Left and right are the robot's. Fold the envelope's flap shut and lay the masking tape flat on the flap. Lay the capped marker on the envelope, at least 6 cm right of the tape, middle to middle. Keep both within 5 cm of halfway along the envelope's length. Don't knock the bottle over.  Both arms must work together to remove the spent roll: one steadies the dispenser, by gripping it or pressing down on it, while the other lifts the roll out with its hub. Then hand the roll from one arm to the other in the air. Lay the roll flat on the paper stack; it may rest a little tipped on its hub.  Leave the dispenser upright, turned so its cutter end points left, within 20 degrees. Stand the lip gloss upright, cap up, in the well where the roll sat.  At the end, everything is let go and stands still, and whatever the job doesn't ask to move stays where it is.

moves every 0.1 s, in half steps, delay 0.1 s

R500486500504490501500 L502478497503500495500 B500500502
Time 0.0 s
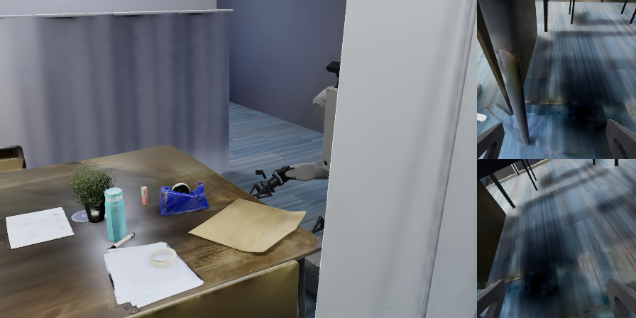C520 R518754793423537449459533585089e660739861 L588753691423538449445499583089e715740786 E500531

R503472495507478500500 L502456494507500490500
R499456497512470504500e427514605 L498434492507500490500
R493448500513466506500e409512617 L498424486505500489500
R498446496515460506500e397508621 L498428486505498489500
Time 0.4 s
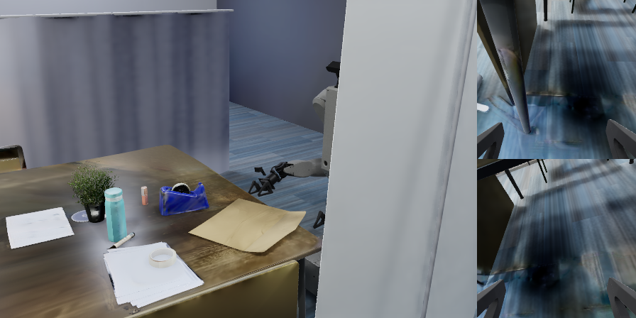C520 R518750793429540442449528581089e654741870 L589746691426547451445499583089e713742784 E500531

R498438496518456505500e385502617 L499428487505498489500
R499430494520452506500e372496618 L498430489507500490500e531502358
R498428496520450506500e359486619 L498428486507500490500e591468247
R500426497521448508500e348476621 L503426485507502483500e607440189
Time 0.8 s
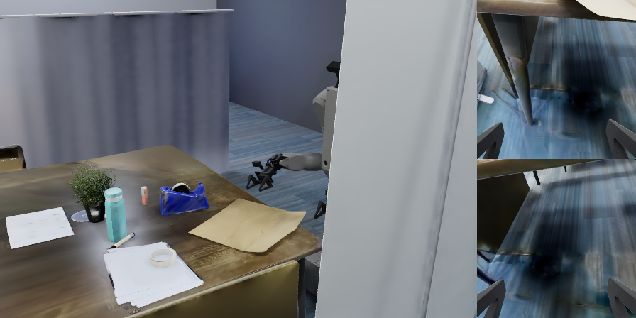C520 R518742793442544432432520571089e639741886 L588734689430552452442498582089e709744775 E500531

R500426497521448508500e335462622 L506418487510502475500e592418162
R500424497524446507500e321448624 L508404489513502470500e571398142
R500422497524442507500e307432624 L510388485514504466500e544386139
R499420494527440507500e298394625 L514380483513504463500e536364172
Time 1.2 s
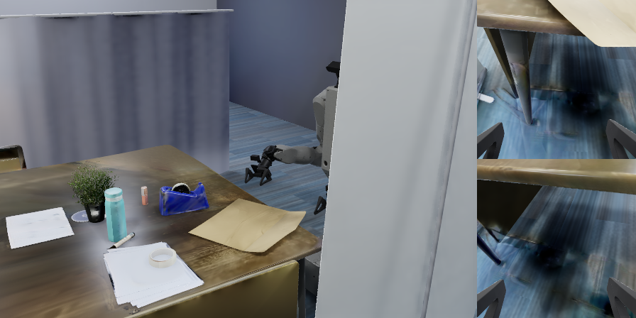C520 R517734792455549425419513557089e621738900 L588728687430554453442495581089e716741754 E500531

R497418493527436507500e289354624 L519376484512508465500e532344205
R499434494523448506500e328346607 L521392488509504462500e525344261
R496442492525446505500e320326601 L520394485508504464500e520346297
R497450491528442505500e314312592 L520404482505508472500e516352333
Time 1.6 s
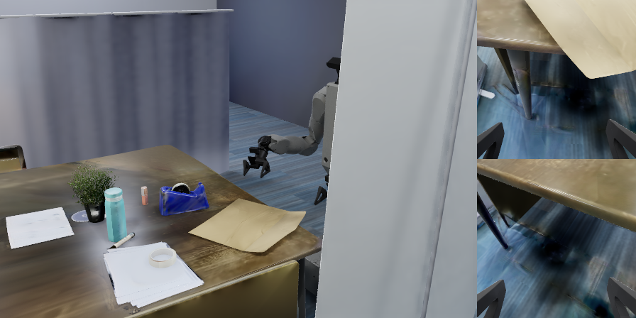C520 R517723792468553422409506541089e603725912 L588716686433561457442494581089e719730731 E500531

R496466492522452503500e348330575 L516428484502502472500e510378388
R491468492524450504500e340322562 L511432481500504483500e506390419
R491484496519460504500e376342548 L501450488500500490500
R489482495521458505500e372342533 L499450487500496493500
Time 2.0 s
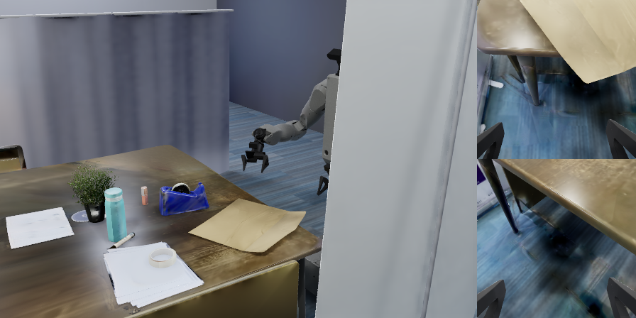C520 R517716790482560422403502523089e586704920 L590704684440569460444499583089e721711713 E500531

R485476490524456507500e369344516 L500444490502500497500
R485478494517468507500e406372505 L500452493502500494500
R478466490518468510500e412382493 L500444486500498493500
R478458487518468510500 L499436480502500497500
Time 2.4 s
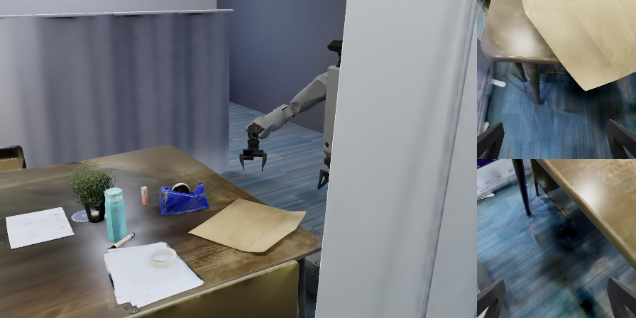C520 R517715788498568427400498500089e569682923 L589697683441571461444499583089e721701712 E500531

R484458484510478507500 L498450489502498494500
R486458478510476507500e451426469 L499446487500498493500
R487460476514472505500 L501438484501500496500
R489464480509480504500 L499450492501498496500
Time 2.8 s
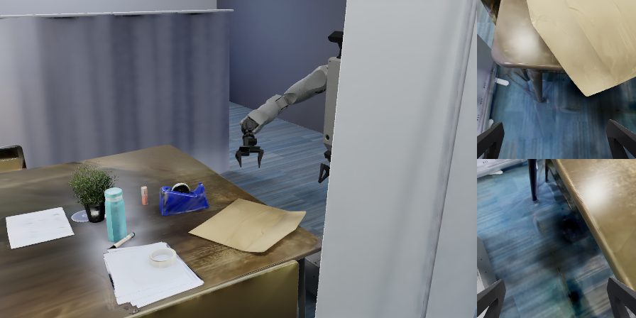C520 R514710786506575434402494484089e558667919 L589689681443573462444499583089e721689710 E500531

R486462475510476507500e460442455 L499446487499498494500
R483454471510474507500 L499438487503498492500e508406464
R488460472507480505500 L499450492e510402461
R484460467508478506500 L502442480497496493500
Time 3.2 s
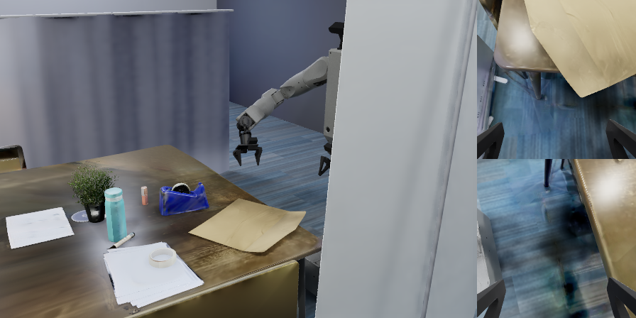C520 R512706784513581442406492468089e551658913 L589681680444575464444498583089e721677707 E500531

R493464468511476505500 L510446490506496499500
R496468471509478504500 L509464501507498500500e536304361
R488466465507478505500 L518466498507496500500e543304364
R489476473505484503500 L517472497506496499500e533324382
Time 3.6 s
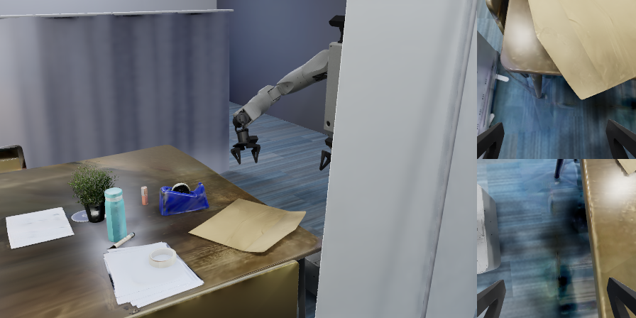C520 R511702780518586452412492453089e545652905 L590675679445576465443496582089e725660697 E500531

R490474469508480503500 L537490514516494509500e562322414
R495476469512474504500 L557508527526492518500e589330452
R498484472509480504500 L555516526522492513500e578360469
R495478472500490503500 L545526529519496508500e558384477
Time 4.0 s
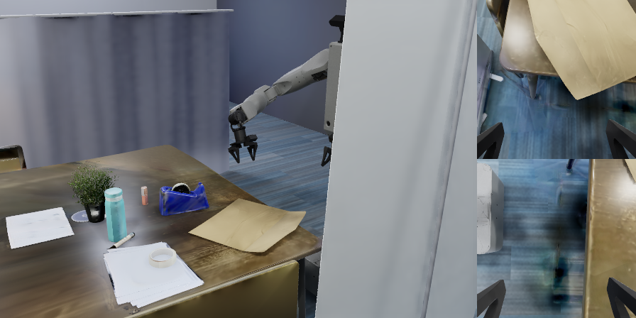C520 R509699777522590462420495441089e539651898 L592672679442574467441490580089e730643687 E500531

R497478476505484503500 L554534545527496514500e573408507
R497480473512474504500 L565540550531494519500e591452551
R495482472508480503500 L557534544528492519500e583478563
R496472461505480506500 L569548558536490525500e603514611
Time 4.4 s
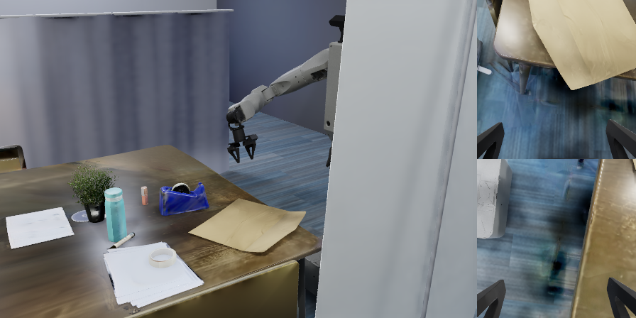C520 R507697774524592470428497431089e534649891 L597674682438574473441480578089e738634688 E500531

R501478467513472506500 L584558568544488531500e621542659
R507486473510478502500 L578552559539488527500e610552664
R500482468502478504500 L591556561544486531500e617562703
R507486476504470505500e474474467 L602562566548484533500e619566739
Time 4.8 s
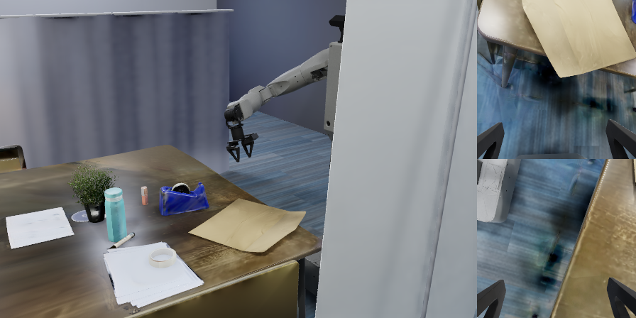C520 R506693769524595479439498421089e530648882 L601679688432571481442465574089e747638698 E500531

R509494484505478503500e476470476 L594554558542486527500e598564727
R500488486502476504500 L600558560544484528500e592558747
R497482483498470506500 L605558563546484532500e582548764
R502490487499478504500 L592550554539484527500e561546745
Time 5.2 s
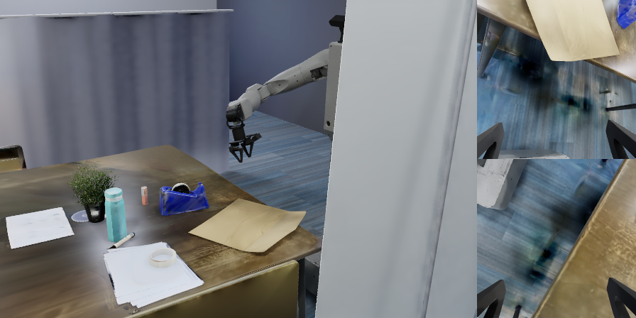C520 R507692767524596486454498411089e526644878 L609684694425565489445448565089e756646718 E500531

R510498490502478504500e483474486 L599556557544484531500e552536758
R512500489502468504500e479468481 L605558563548482533500e543526767
R507496490500476503500 L594554554541484529500e525526744
R497480483498480506500 L596556557543484530500e516516743
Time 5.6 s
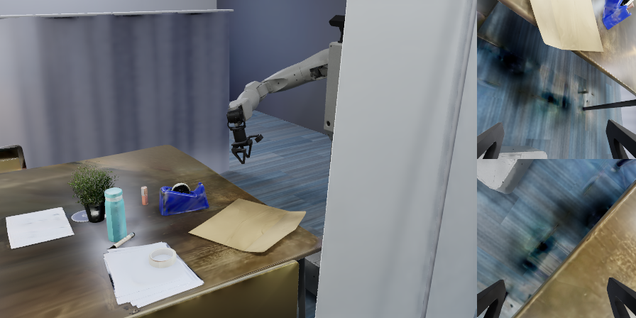C520 R508694767522597492472499404089e523641876 L616688700419558495449433555089e762651740 E500531

R502488487498476506500 L595554559543484530500e507508731
R507496490500476503500e484474484 L590552556541484529500e492508721
R511500491502486501500e485470487 L576544545534486521500e485508682
R504492488500486503500 L567538540531488519500e482504656
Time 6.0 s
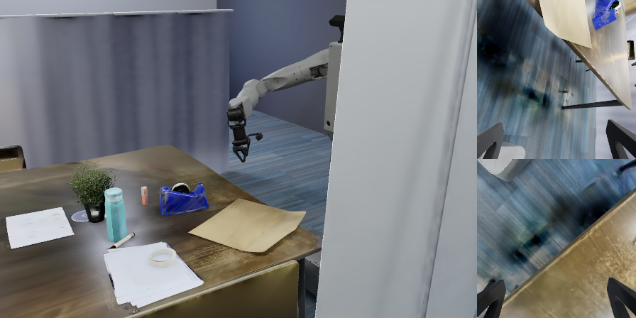C520 R507693766520598495485498401089e521638874 L624693706413549500456421542089e763653763 E500531

R499484484498482503500 L556532534526490516500e479502632
R506494487500482503500 L545528526521490512500e478502602
R507500493500486503500e490476490 L531522519514492508500e482500571
R510502492502488501500e487472491 L519514511508496506500
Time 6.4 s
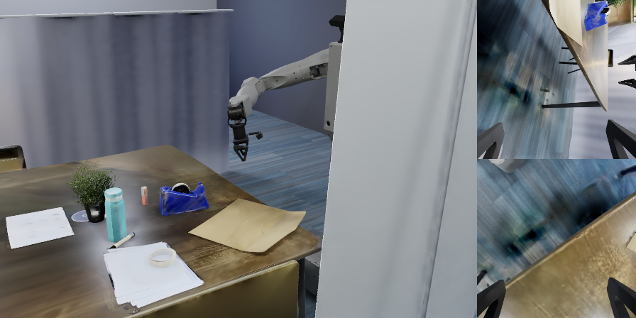C520 R506691764518598496495497400089e520635872 L633698711408540501462412528089e760655782 E500531

R505494489499478504500 L509504504
R503482482497466508500 L506502499
R509492484501462508500
R516498487503462507500e488476475
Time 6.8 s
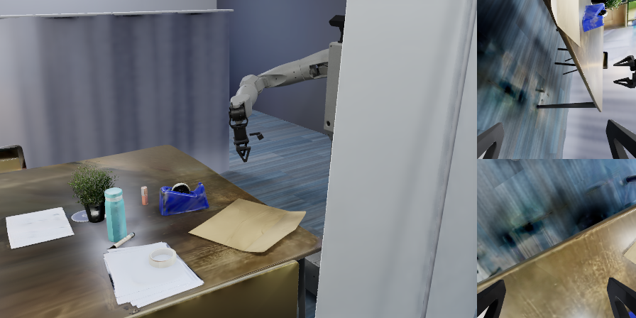C520 R506691764514599499512497401089e518631871 L634699712407538501464410525089e759655787 E500531

R519498484501464506500e487472476
R510492482501468506500
R501486484499484504500
R505494489
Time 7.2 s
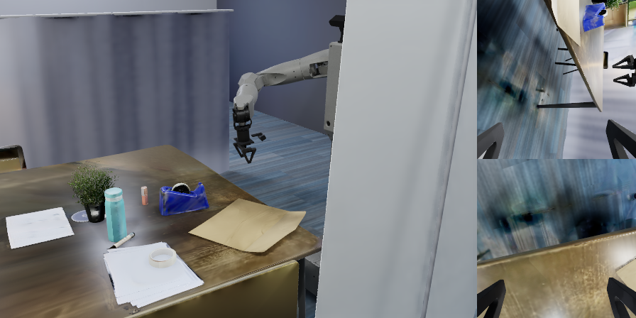C520 R508691762510599504533500406089e516628868 L634699712408538501464410525089e759655787 E500531

R507498493
R508500496
R507500497
R507500497
R505500496
R504500498
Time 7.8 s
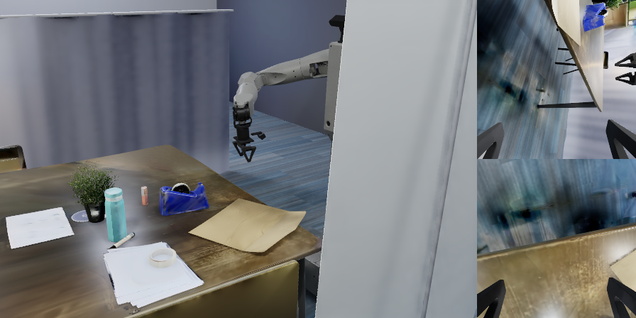C520 R507690761509600503535500406089e516627867 L634699712408538501463410525089e759655787 E500531

hold
hold
E501634
E501634
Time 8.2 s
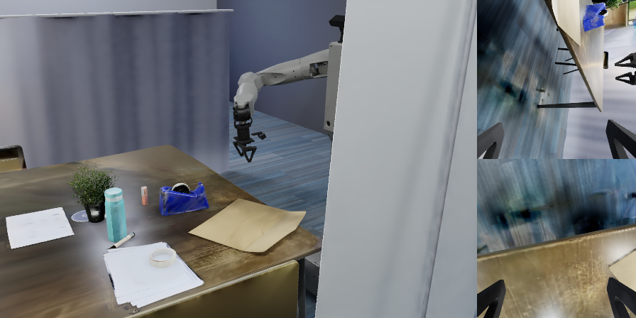C520 R508690761509600503535500406089e516627866 L634699712408538501463410525089e759655787 E500535

E501591
E501522
hold
B505500500
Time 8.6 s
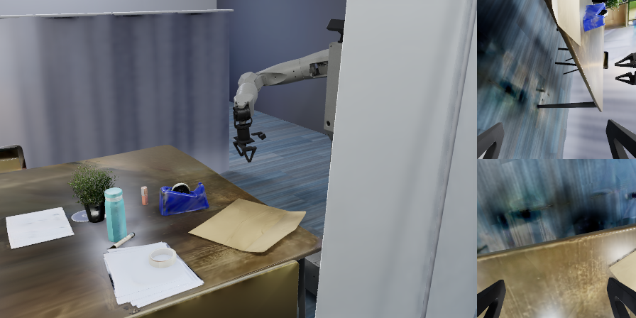C520 R508690761509600503535500406089e515627866 L634699712408538501463410525089e759655787 E500558

B510501500
B515502500
B519502500
B520503501
B520504500
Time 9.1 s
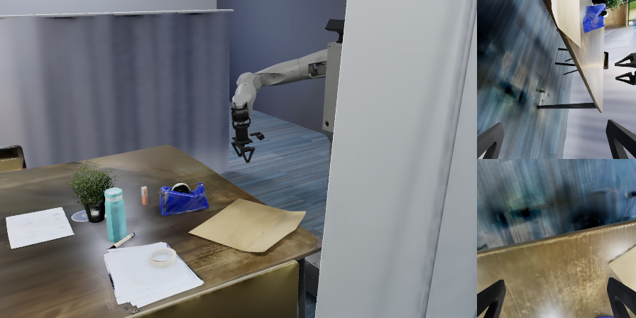C520 R505690759509600503535500406089e513627864 L632699710408538501463410525089e757655785 E500558

B520504500
B520504500
B520504500
B520504500
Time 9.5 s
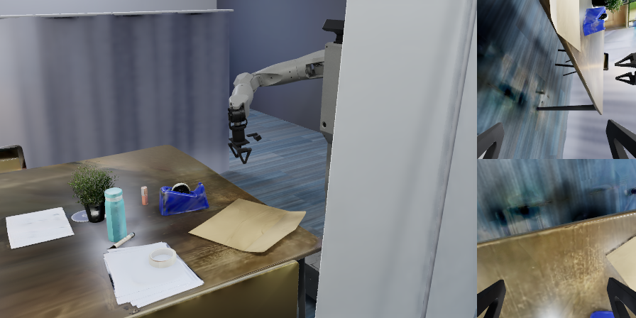C520 R502690756509600503535500406089e509627861 L628699707408538501463410525089e753655782 E500558

B520504500
B520504500
B520504500
B520504500
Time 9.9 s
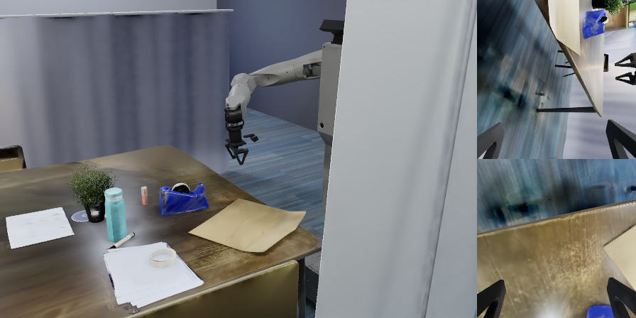C520 R498690752509600503535500406089e506627858 L624699704408538501463410525089e749655778 E500558

B520504500
B520503500
B520503500
B520503500
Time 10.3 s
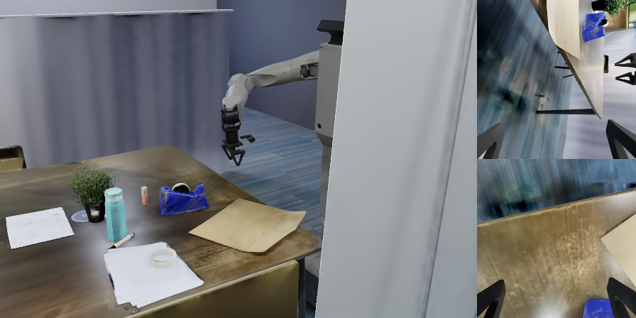C520 R494690749509600503535500406089e502627854 L621699700408538501463410525089e746655775 E500558

B520504500
B520504500
B520504500
B520504500
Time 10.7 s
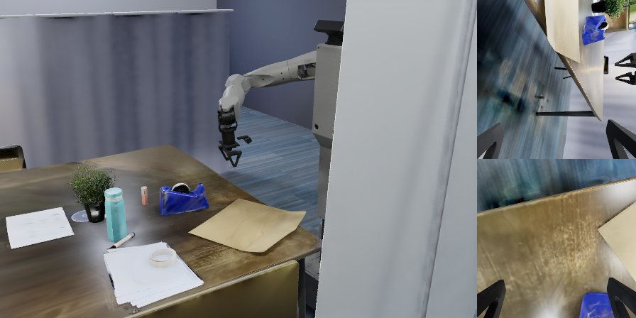C520 R490690746509600503535500406089e498627851 L617699697408538501463410525089e742655772 E500558

B520504500
B520504500
B520504500
B520504500
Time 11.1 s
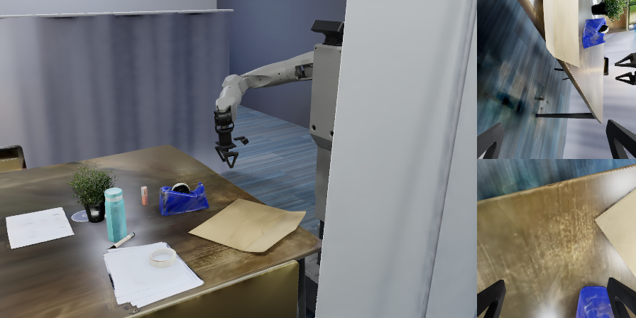C520 R487690742509600503535500406089e495627848 L613699694408538501463410525089e738655768 E500558

B520504500
B520504500
B520504500
B520504500
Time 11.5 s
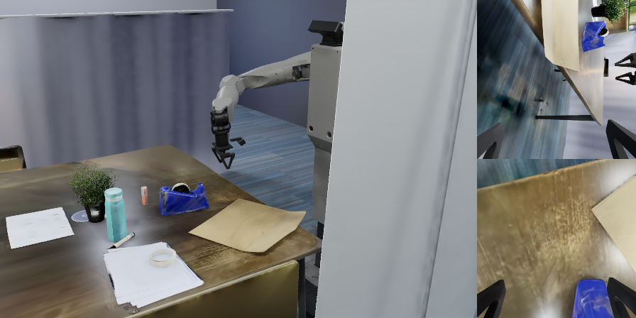C520 R483690739509600503535500406089e491627844 L610699690408538501463410525089e735655765 E500558

B520504500
B520504500
B520504500
B520504500
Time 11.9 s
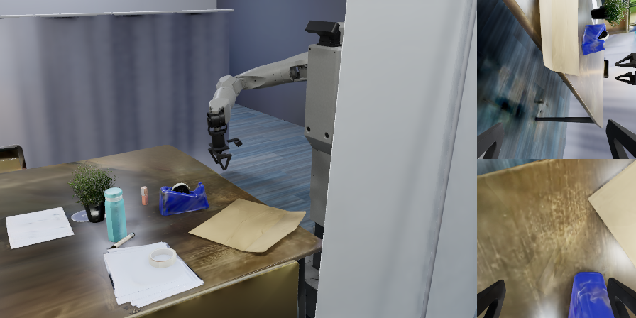C520 R479690736509600503535500406089e487627841 L606699687408538501463410525089e731655762 E500558

B520504500
B520504500
B520504500
B520504500
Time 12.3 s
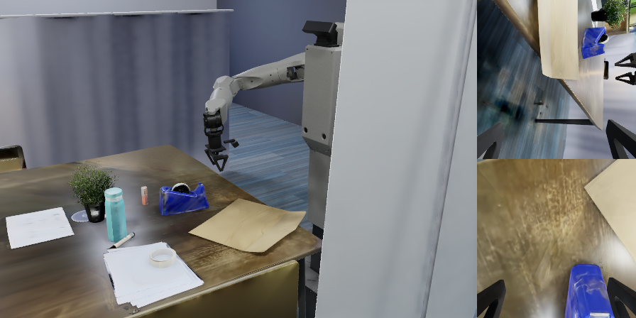C520 R476690732509600503535500406089e484627838 L602699683408538501463410525089e727655758 E500558

B520503500
B520503500
B520503500
B520504500
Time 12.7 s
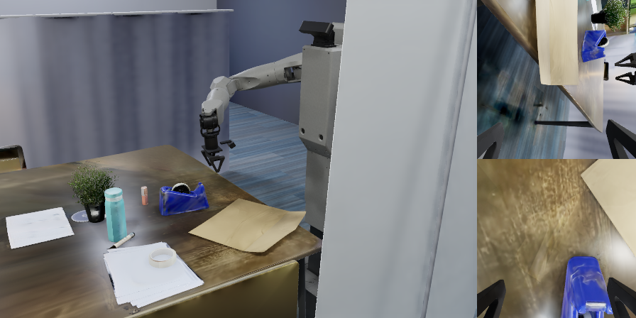C520 R472690729509600503535500406089e480627834 L599699680408538501463410525089e723655755 E500558

B520504500
B520504500
B520504500
B520504500
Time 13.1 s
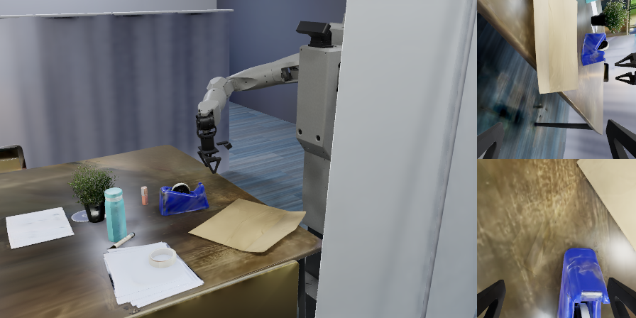C520 R468690726509600503535500406089e476627831 L595699677408538501463410525089e720655752 E500558

B520504500
B520504500
B520504500
B520504500
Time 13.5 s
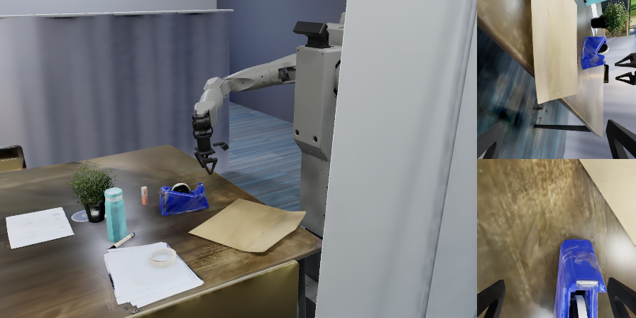C520 R465690722509600503535500406089e473627828 L591699673408538501463410525089e716655748 E500558

B520504500
B520504500
B520504500
B520504500
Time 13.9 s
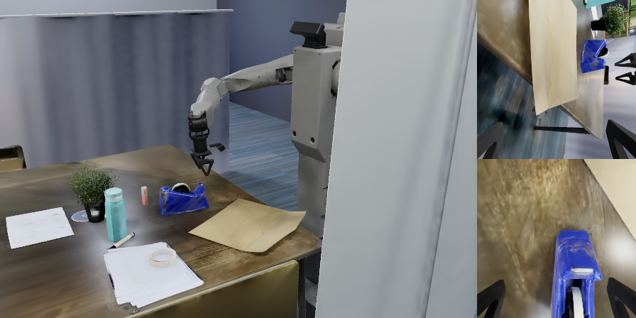C520 R461690719509600503535500406089e469627824 L588699670408538501463410525089e713655745 E500558

B520504500
B520504500
B520504500
B520504500
